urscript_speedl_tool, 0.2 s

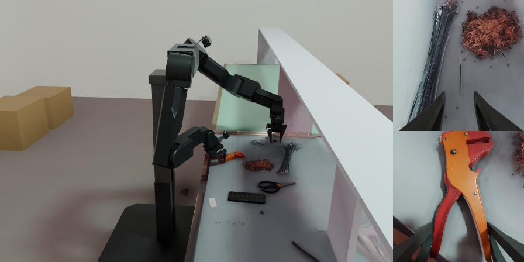R 116 783 1745, 41 87 26, 51 2 -86, 72. L 409 726 1817, -9 82 -56, -99 0 17, 40. Base. Camera 798, 0 34 94, 100 0 0

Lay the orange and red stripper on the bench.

speedl(in_tool([-0.070, 0.067, -0.045, 0.32, 0.04, -0.57]), a=5) # right
rq_move(72) # right
speedl(in_tool([0.000, 0.000, 0.000, 0.00, 0.00, 0.00]), a=5) # left
rq_move(153) # left
set_base([0.000, 0.000, 0.00])
